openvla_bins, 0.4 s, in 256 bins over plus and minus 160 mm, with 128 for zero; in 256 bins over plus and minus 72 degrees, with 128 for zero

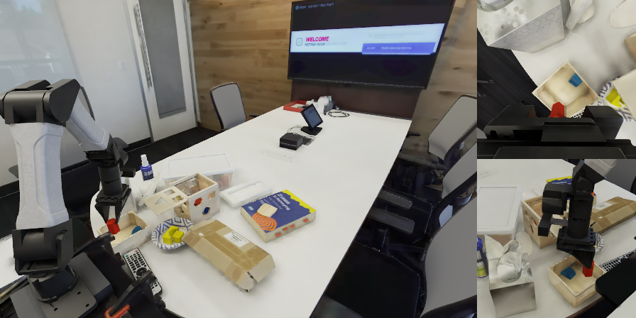R -423 204 772, -12 87 47, 99 7 13, 29. Camera 640, -2 -89 -45

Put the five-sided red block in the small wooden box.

127 146 150 132 128 128 39
